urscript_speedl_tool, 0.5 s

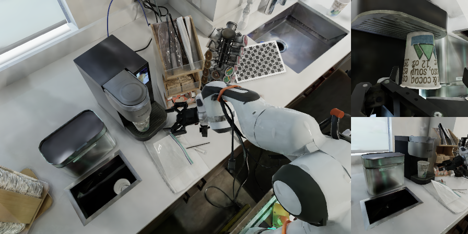R -45 888 438, -90 43 7, -8 -1 -100, 84. Camera 1015, 0 89 46, 100 0 0

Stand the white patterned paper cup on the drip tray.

speedl(in_tool([-0.001, 0.000, 0.000, 0.00, 0.00, 0.00]), a=5)
rq_move(1)
